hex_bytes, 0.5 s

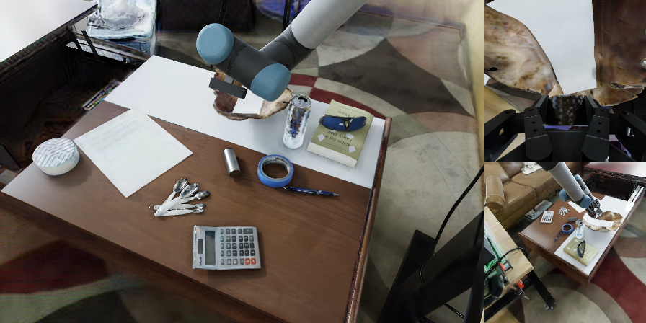R 43 544 779, 31 71 64, -90 0 44, 44. Camera 691, 2 76 65, 100 -3 0

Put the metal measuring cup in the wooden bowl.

9EB80B9F5800800800F35
